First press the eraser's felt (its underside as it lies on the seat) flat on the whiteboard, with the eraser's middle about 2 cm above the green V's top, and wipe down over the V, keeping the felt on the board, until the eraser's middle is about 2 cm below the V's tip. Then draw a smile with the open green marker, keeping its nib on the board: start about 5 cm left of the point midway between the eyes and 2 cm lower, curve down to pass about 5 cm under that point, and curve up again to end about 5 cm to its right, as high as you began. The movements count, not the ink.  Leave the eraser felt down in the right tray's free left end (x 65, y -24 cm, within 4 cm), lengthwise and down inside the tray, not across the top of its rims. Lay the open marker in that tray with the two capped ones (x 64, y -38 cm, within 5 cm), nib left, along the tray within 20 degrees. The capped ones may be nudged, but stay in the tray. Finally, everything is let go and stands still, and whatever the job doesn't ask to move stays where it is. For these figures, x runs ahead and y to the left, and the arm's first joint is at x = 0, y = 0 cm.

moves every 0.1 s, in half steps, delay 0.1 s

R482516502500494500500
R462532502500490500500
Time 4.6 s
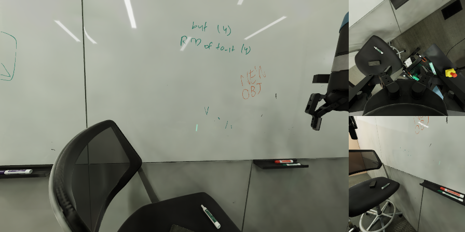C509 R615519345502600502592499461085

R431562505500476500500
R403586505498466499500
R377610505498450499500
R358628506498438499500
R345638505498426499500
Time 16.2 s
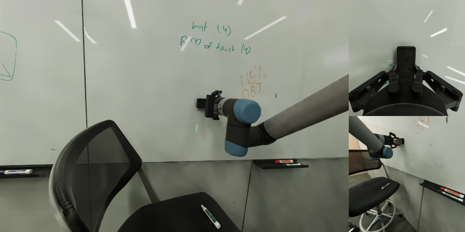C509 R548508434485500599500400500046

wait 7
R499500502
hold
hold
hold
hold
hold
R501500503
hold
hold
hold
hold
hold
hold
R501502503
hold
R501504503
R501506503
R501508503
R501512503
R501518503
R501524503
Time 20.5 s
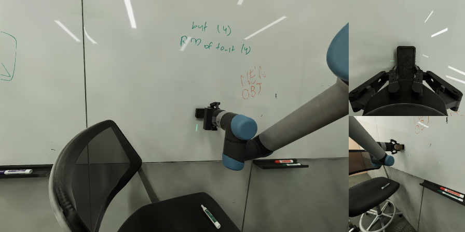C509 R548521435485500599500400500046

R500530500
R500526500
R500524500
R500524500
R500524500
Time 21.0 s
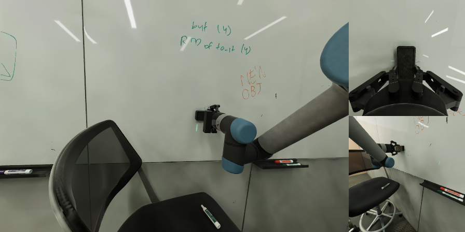C509 R548524435485499599500400499046

R501524498
R501524498
R501522498
R501518498
R501516498
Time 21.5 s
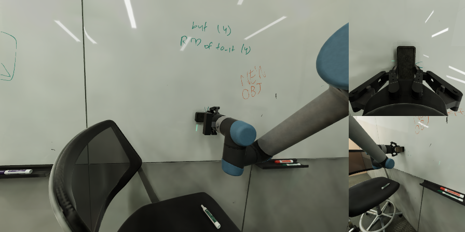C509 R548526435485500599500400500046

R500514500
R500514500
R500514500
R500514500
R500514500
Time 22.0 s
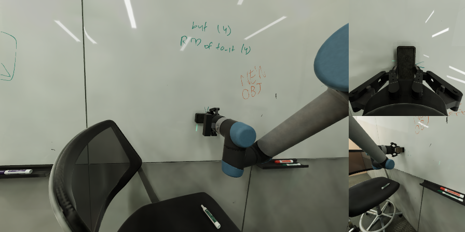C509 R548527435485500599500400500046

R500514500
R500514500
R500514500
R500514500
R500514500
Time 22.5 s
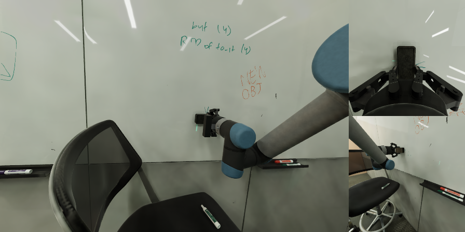C509 R548528435485500599500400500046

R500514500
R500512500
R500510500
R501510498
R501510498
R500500500500500500490
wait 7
R513500479
R525502458
R564510437490500498490
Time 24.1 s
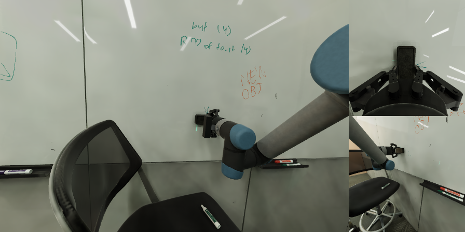C509 R548529434485500599500400500046

R601518424480500496490
R642530434465500495490
R673540448453500494490
R693550469438500493490
R704558484430500492490
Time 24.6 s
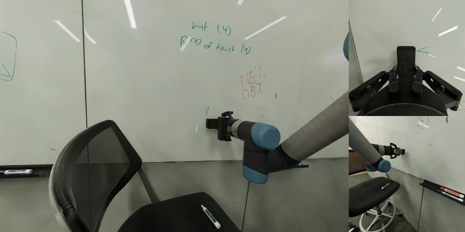C509 R567533426485515598497401515044

R711562496422500490490
R714564499416500488490
R715564501412500489490
R717564502410502488490
R714566503412502489490
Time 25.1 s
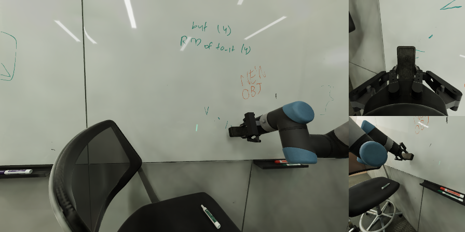C509 R599543427488555582491417555044

R713566505414502489490
R704578512418500491490
R697590520422500490490
R671604529432500492490
R648616535442500494490
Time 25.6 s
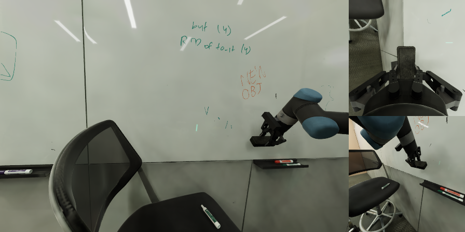C509 R630556430493586551487448585044

R614616539457500496490
R586614538471500497490
R559596534482500497490
R540580529490500498490
R524554520
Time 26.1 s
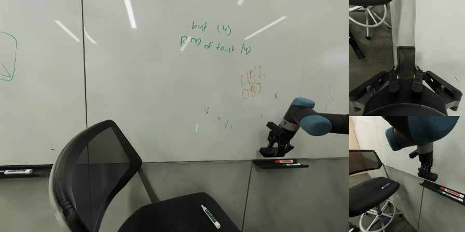C509 R644572436495594534486465593044

R514532514
R508518507
R503508503
hold
hold
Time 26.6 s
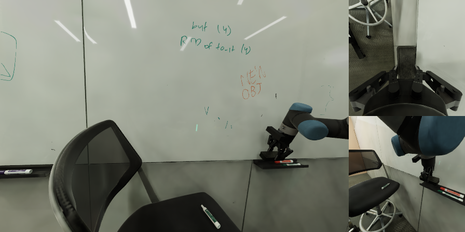C509 R646576437495594533486466593044

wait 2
R500520506
R499540514
R497552518
R496558520
R495548517
R496538516
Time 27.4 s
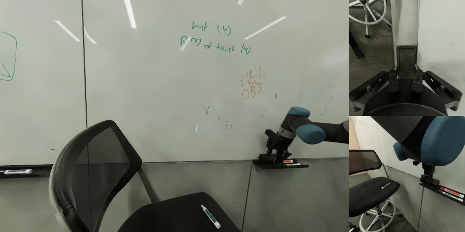C509 R646582439495594533486466593044

R496524511502500501514
R497514507502500501509
R496508505500500500509
R497504503500500500509
R496502500500500500505
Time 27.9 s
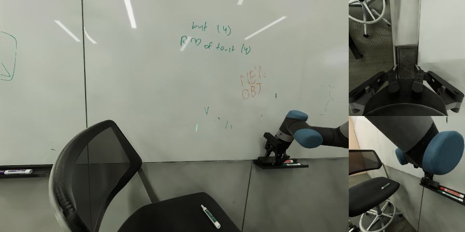C509 R646585441495594534486466593054

hold
hold
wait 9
R502474490
R503452482
R485420457499506502506
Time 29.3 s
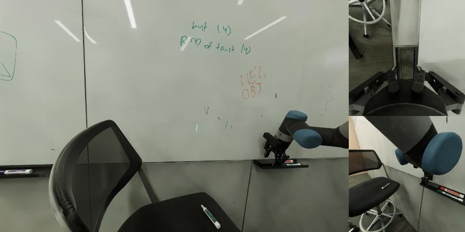C509 R645584440495594534486466593055

R468396434498510506506
R427404408496522509506
R390418387494532515505
R357454378494544519500
R335486374493554523500
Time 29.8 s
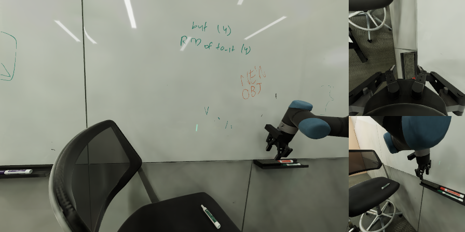C509 R636571429494594533497467594061

R324512374492562527500
R317528376491568529500
R314538379490572530500
R313544380489574532500
R313546380489576532500
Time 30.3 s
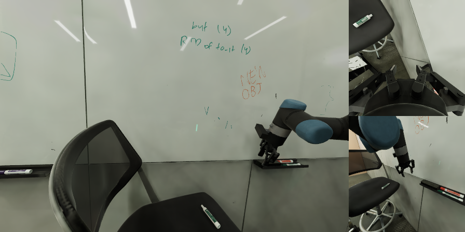C509 R609574410492595531533473590060

R313548380489576532500
R315556381489576532500
R317564382489574532500
R322578386490570530500
R327594388491568529500
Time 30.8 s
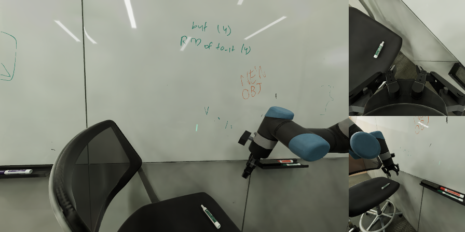C509 R581582393488594530569486571060

R343606397492558525500
R360614403493552523500
R384612417493540517500
R405608430495530513500
R429592446497520507500
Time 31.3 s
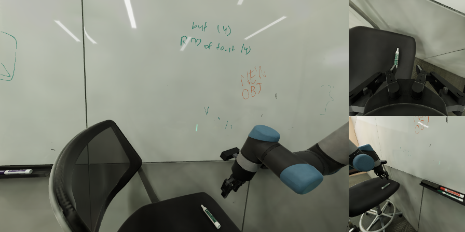C509 R560597379485594531587498550060

R445576459498512506500
R465552473499506502500
R479534483
R488520491
R495512496
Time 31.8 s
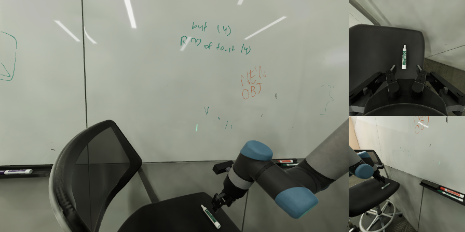C509 R553606374484594531589500546060

R497508497
R499506497
R498504499
hold
hold
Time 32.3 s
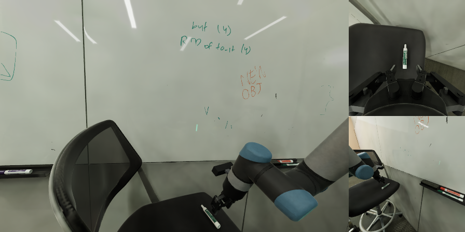C509 R553607374485594531589500546060

hold
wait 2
R489508517
R479518530
R465536551500502500500
R454552568500504500500
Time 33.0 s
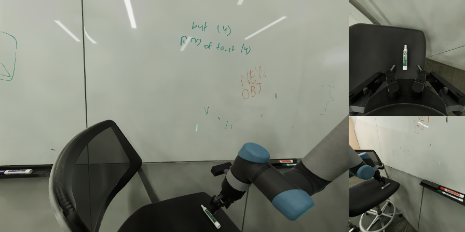C509 R551608376485594531589500546060

R454564568
R458572563500506500500
R469568546
R479562532
R486550518
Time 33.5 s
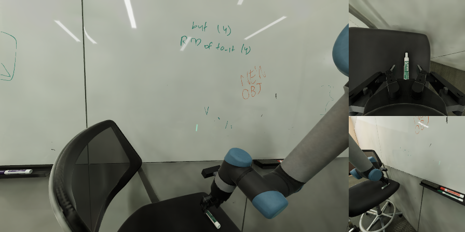C509 R545618385485594531590500543060

R492538510
R496524505
R499514502
R499508502
hold
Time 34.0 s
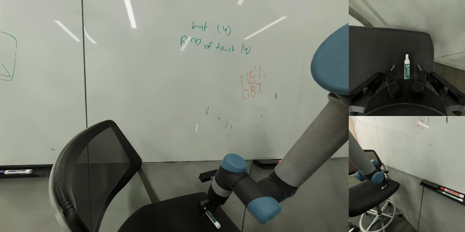C509 R544622386486594531590500543060

hold
hold
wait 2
R500500500500500500460
R500500500500500500460
R500500500500500500460
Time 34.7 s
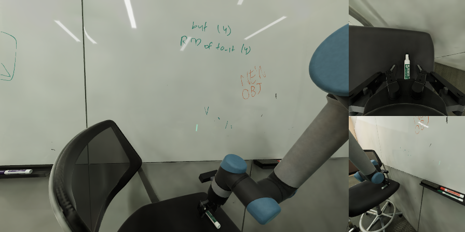C509 R544623386485594531590500543059

R500500500500500500460
R500500500500500500460
R500500500500500500473
R500500500500500500480
R500500500500500500481
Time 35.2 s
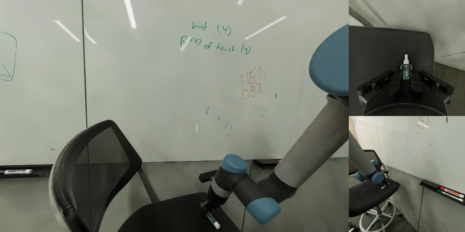C509 R544623386485594531590500543018

R501500498500500500483
R501500498500500500483
R501500498500500500483
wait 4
R500474500
R500450500
R504404501498502499490
R507364505500506500490
R517330511500510500490
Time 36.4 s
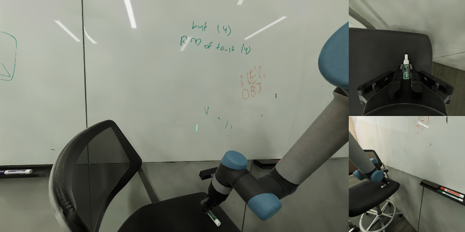C509 R544616386486594531590500543018

R526306517500516500490
R542292525500520500490
R553286534500522500490
R571288543499524502490
R583292552499526502490
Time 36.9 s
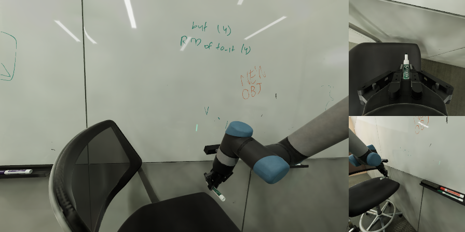C509 R550587389489594532594500534018

R596300562502526501490
R605306572502526501490
R605316589502526501490
R604324606502524501490
R586348625500520500490
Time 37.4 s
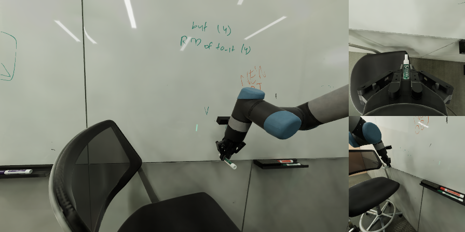C509 R564559400493594533598500522018

R570370638500516500490
R546404639500510500490
R527434633500506500490
R511460612
R504478594
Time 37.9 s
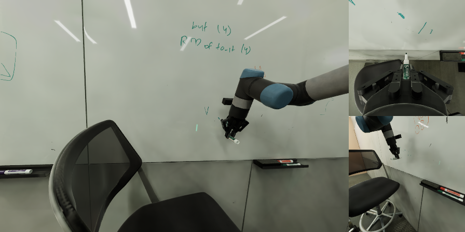C509 R572543419495594533599500515018

R500488565
R499494540
R499496523
R501496513
R501498507
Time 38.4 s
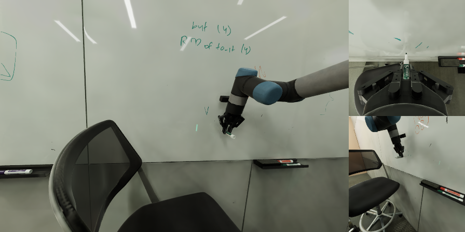C509 R571542426495594534599500515018

R502498505
R500498504
hold
hold
hold
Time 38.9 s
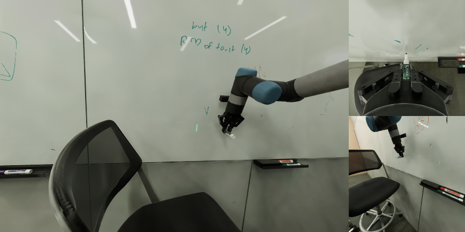C509 R572542427495594534599500515018

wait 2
R499500502
R499500508
R497500512
R498500516
R498500516
R499500514
R498500510
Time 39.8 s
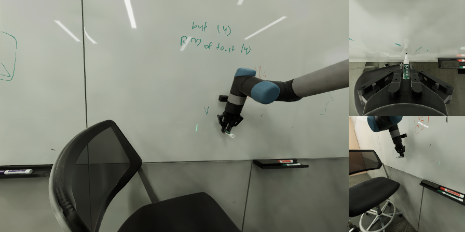C509 R571542429495594534599500515018

R499500508
R500500506
hold
hold
hold
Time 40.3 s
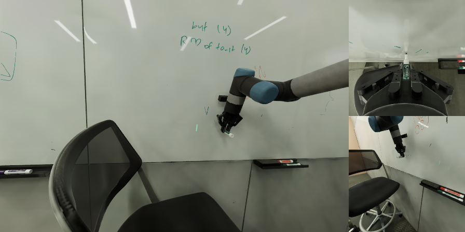C509 R571542430495594533599500515018

hold
R502504501
R504508501
R507514503
R514520503
R520526504
R526530504
R531532504
R535532505
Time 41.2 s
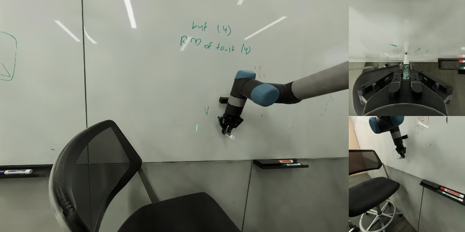C509 R573545430495594533599500515018

R536530506
R540526507
R542522508
R545518507
R546512508
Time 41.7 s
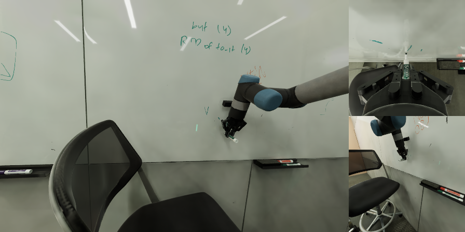C509 R579549431495594533599500515018

R546508508
R546502508
R547496506
R537494504
R535490503
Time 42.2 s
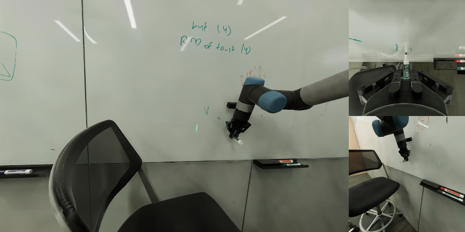C509 R585550432495594533599500515017

R533486504
R529486503
R530482506
R533478504
R535474505
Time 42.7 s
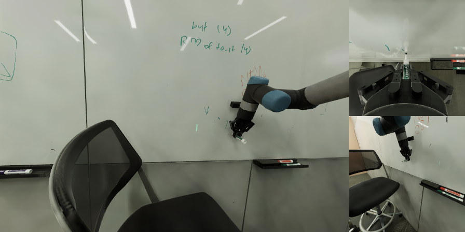C509 R590549433495594533599500515017

R535468505
R530466506
R527464507
R521466506
R517468505
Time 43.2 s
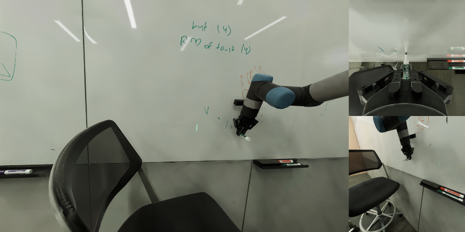C509 R594545434495594533599500515017

R513472505
R509476504
R507480503
R506482502
R504486501
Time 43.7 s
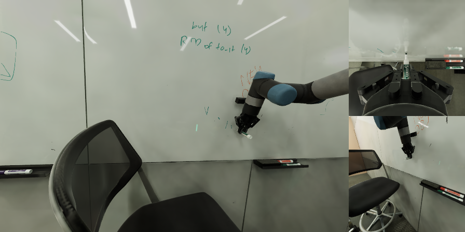C509 R596543434495594532599500515017

R501488503
R501488503
R501490503
R500500500500500500490
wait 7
R511500478
R522500455
R558504430503490499490
R589508411503482497490
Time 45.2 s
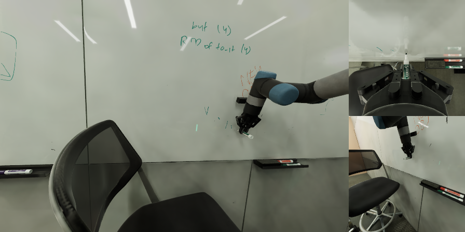C509 R598543431495594532599500515017

R632516423509460495490
R665522443512440492490
R686528477517420490490
R694532504520404487490
R694532526523394485490
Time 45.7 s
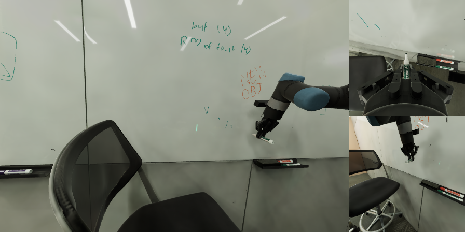C509 R620546423489593535591495542017

R690532537526390484490
R687534544526386484490
R684536547526386484490
R683546554526386484490
R682556557526386484490
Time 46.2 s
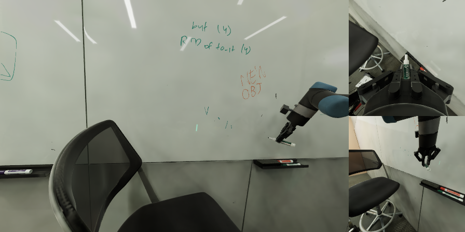C509 R648551429475590536552482583017

R668584565526390484490
R657610571523392485490
R625630571520408488490
R597646571517422490490
R565640563511448494490
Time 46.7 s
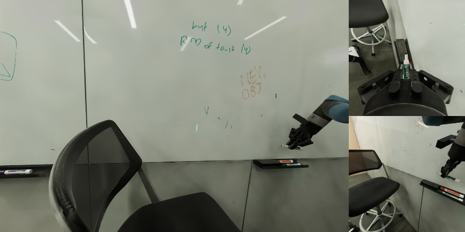C509 R671566440464589529500469595017

R542632556508466497490
R526608543505482498490
R515588534503492499490
R507564524
R504546517
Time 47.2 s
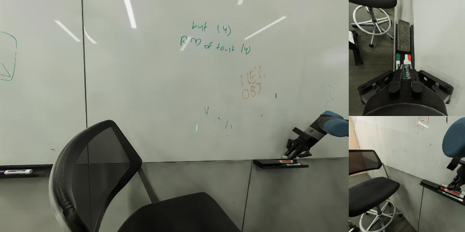C509 R676583447461588527487466593017

R502528512500498500514
R500516506500500500508
R499508504500500500508
R499504504500500500508
R499502504
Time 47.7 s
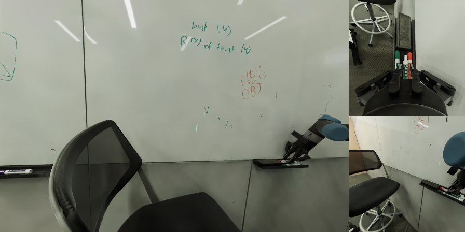C509 R677586448461588527486466593025

hold
hold
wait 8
R501480492
R502460484
R504426467500500500540
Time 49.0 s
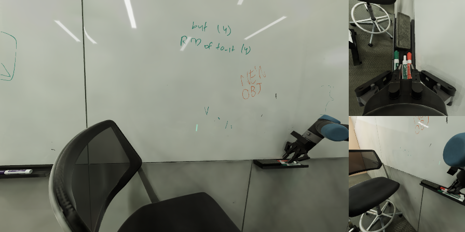C509 R676586448461588527486466593025

R507398451500500500540
R510380433500500500540
R513372419500500500540
R513382413500500500540
R514394411500500500528
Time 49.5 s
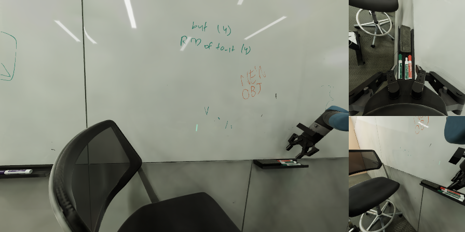C509 R678570440461588527486466593065

R511416418500500500520
R510432426500500500519
R508454447
R505472465
R504484480
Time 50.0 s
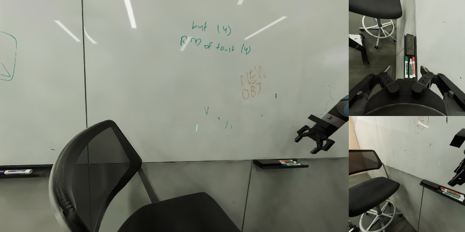C509 R679560429461588526487466593085

R503492488
R501496492
R500496494
R500498496
hold
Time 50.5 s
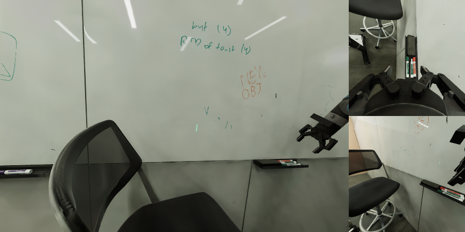C509 R679559428461588527487466593085

hold
hold
hold
hold
hold
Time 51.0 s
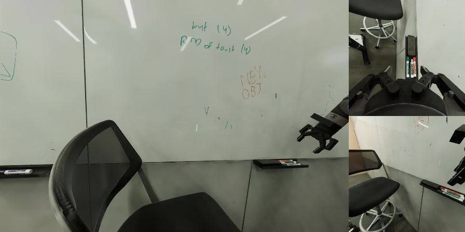C509 R679558428461588527487466593085

hold
hold
hold
hold
hold
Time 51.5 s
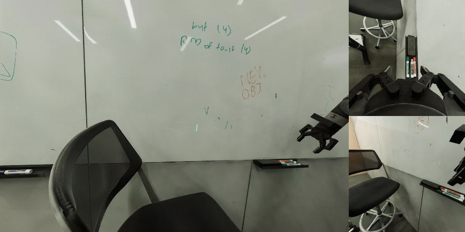C509 R679558428461588527486466593085

hold
hold
hold
hold
hold
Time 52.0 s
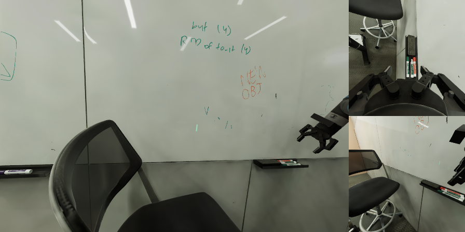C509 R679558428461588527486466593085

done
